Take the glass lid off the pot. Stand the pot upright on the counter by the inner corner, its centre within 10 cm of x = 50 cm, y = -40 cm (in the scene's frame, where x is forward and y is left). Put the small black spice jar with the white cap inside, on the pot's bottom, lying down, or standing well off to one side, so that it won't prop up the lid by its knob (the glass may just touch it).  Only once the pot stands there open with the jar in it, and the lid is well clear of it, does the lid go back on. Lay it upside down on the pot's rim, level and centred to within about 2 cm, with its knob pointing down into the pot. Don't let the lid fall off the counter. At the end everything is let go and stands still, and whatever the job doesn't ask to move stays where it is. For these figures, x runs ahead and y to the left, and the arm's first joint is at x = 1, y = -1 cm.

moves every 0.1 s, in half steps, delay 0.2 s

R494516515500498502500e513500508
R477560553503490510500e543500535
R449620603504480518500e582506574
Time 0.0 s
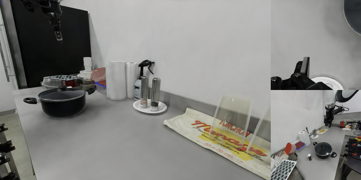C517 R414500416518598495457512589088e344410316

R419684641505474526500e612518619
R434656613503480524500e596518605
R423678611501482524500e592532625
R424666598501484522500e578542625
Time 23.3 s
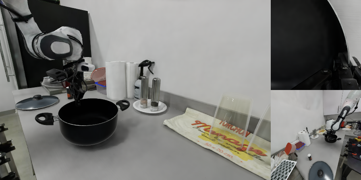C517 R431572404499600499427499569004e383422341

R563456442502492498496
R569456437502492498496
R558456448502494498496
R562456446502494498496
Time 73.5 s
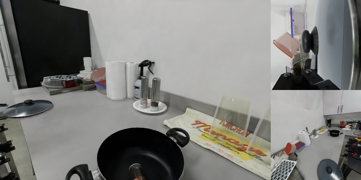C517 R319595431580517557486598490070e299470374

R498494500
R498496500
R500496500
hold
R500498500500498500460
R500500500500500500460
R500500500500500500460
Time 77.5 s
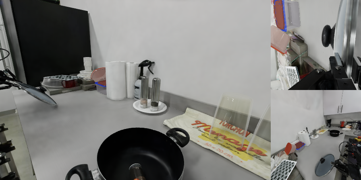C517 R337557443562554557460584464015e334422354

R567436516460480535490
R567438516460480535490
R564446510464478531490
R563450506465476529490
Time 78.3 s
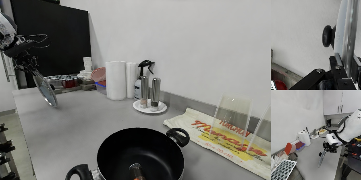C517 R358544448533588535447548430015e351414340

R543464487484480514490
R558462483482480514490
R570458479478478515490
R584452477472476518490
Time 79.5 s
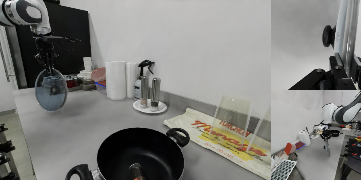C517 R385537436508600500464503407014e356413336

R576478492475478511490
R560478496479482511490
R570478493477480509490
R577480486475476507490
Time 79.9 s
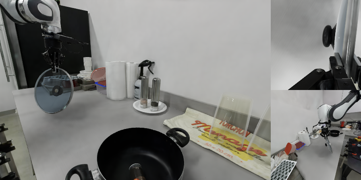C517 R395535431503599484475486404014e359415340

R563480490478478505490
R574482483476476503490
R580482476474472501490
R568482479478478501490
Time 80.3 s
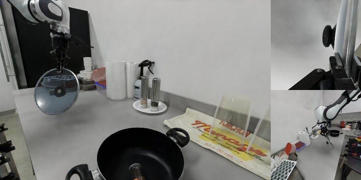C517 R403534426502596472485473405014e362417345

R573484473476476501490
R578484466474472499490
R567484471478476501490
R570486467476474499490
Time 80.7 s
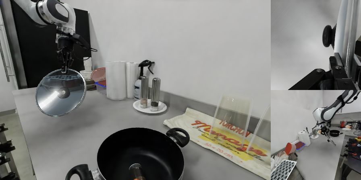C517 R412534420506592460496461408014e364419349

R574486460473472497490
R564486466477474497490
R569488459475474497490
R575488454473472497490
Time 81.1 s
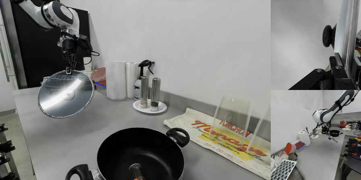C517 R421535414512586450507449414014e365421352

R565486459478474499490
R569488455475474497490
R572490447473474497490
R562490450475476497490
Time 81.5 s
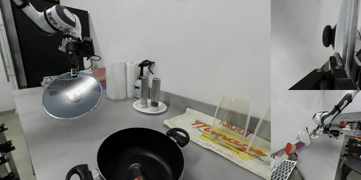C517 R429535408520580443515440421014e367422354

R565496443475478495490
R569498439475478495490
R563498444477478495490
R567500439477478495490
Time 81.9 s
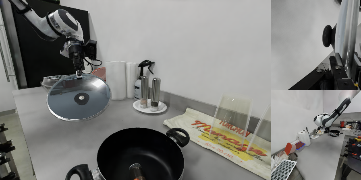C517 R439536400530571436522430432015e368424356

R569504437479478495490
R567504443481480494490
R569508439481480494490
R571510437481480494490
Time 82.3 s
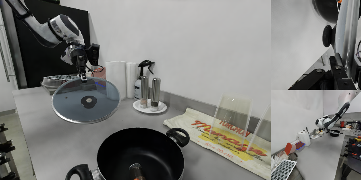C517 R446537392537563432525422442015e369424356

R569510439481482494490
R570514435481482494490
R570514433481484492490
R570516435481484492490
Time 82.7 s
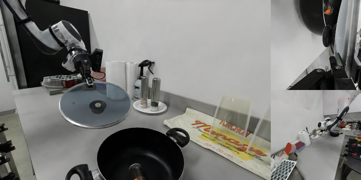C517 R457540381546553429526415453015e372425357

R570518433483486490490
R570518431484488488490
R570520431484488486490
R572520428484488486490
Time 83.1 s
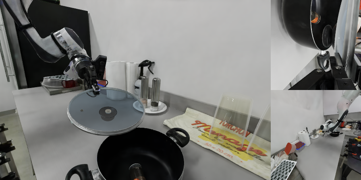C517 R466543371553545428526410464015e375428358

R572522428484488486490
R568520433484490488490
R552514449489492489490
R547510458491494491490
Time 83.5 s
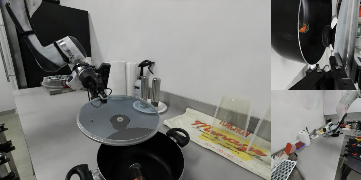C517 R476547361560535428522406473015e378431361

R540506465491494491490
R538502469491494493490
R537502471493494493490
R533500474495496493490
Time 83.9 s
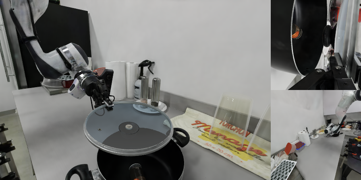C517 R481550355563530428520405478015e381434363

R531498478495496495490
R528498480495498495490
R526496483495498495490
R528496482495498495490
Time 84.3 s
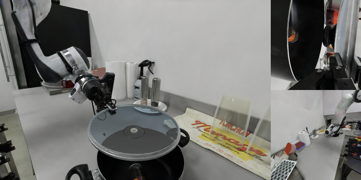C517 R484552351565526429518403481015e383436364

R528496484495496495490
R527496487497498494490
R521494491
R518492496
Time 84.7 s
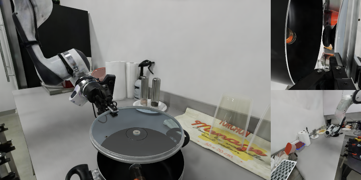C517 R486552349566524429517403483015e384437365

R518490498
R516490498
R516490496
R514492496
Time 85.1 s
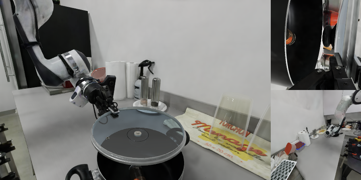C517 R487553348566523429516403483015e384438365

R510494497
R506498497
hold
hold
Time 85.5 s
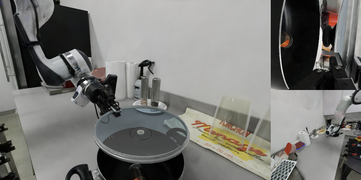C517 R489552348567522429515403483015e385438365

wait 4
R498520498507500507490
R498538496511500511490
R497550494514500514490
R495550491509500511490
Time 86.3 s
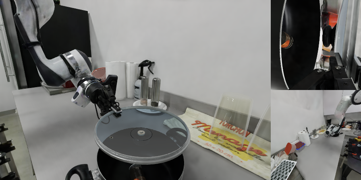C517 R489553348567524429516403483015e385439365

R495544491505500507490
R493538495
R494530501
R496526502
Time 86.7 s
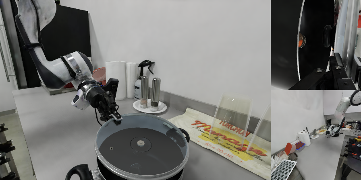C517 R489559346566530430520404479015e387440365

R498524502
R498522502
R500522500
R500522500
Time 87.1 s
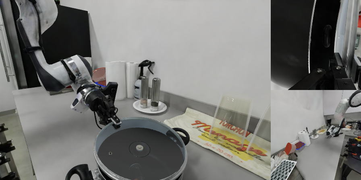C517 R488562346566530431521404479015e388442366

R500518500
R498512502
R498508502
R498506502
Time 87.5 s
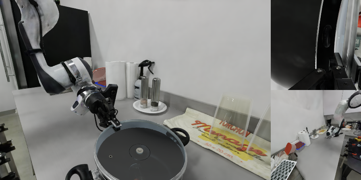C517 R488564346566530431521404479015e388443367

R498506502
R498506502
R498504500
hold
hold
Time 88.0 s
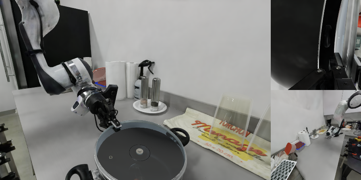C517 R488565346566530431521405479015e389444367

hold
R500494500507500505515
R502490498513500510515
R503486494523502521521
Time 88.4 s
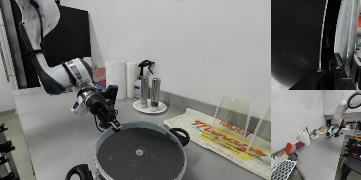C517 R488566346565531431521405478015e389443367

R503486492532500532514
R495488491540500541513
R486490488542500545508
R469490496535502538506
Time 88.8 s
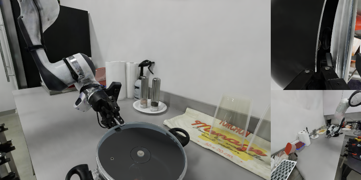C517 R491565347564538433526408471036e390441363

R457490509526502529500
R438480532519502522500
R422474554517500520500
R414450569514500518540
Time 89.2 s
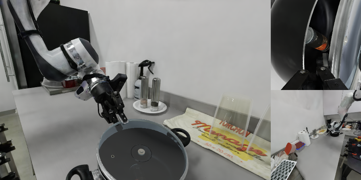C517 R492562345556559442540419456044e390431351

R410426570512500517540
R425438548508500513540
R439464528505500511533
R452492506503500512523
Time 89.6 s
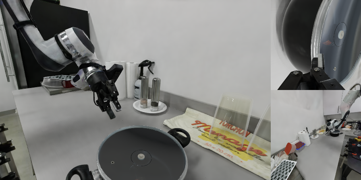C517 R485554355553564445543424452060e385426347

R461512497503500510514
R467518498501502510505
R470518500503502510500
R476514503503500508500
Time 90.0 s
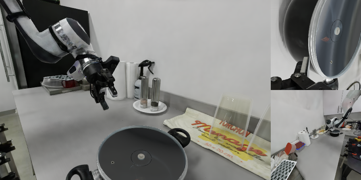C517 R482549357553565446544424451088e381422343

R485508508
R491504507
R497500506
hold
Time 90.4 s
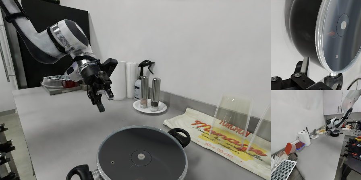C517 R479551356550567446546426451088e381422343

hold
hold
R504502498
R504502498
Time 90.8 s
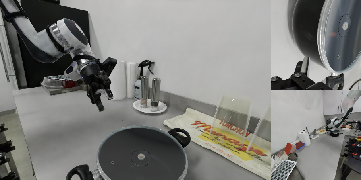C517 R478551357550568447547427450088e380421343

R504502498
hold
hold
hold
hold
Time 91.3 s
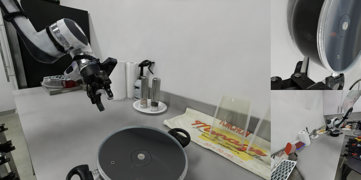C517 R478551357550568447547427450088e380421343

hold
hold
hold
hold
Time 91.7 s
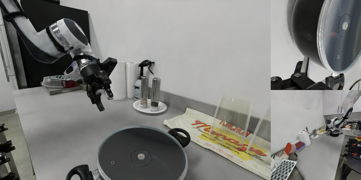C517 R478551357550568447547427450088e380421343

hold
hold
hold
hold
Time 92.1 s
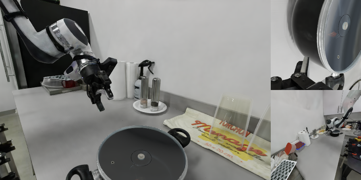C517 R478551357550568447547427450088e380421343

hold
hold
hold
hold
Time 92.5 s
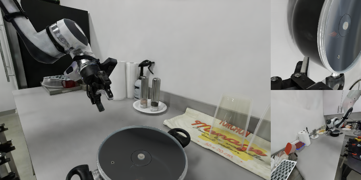C517 R478552357550568447547427450088e381421343

done
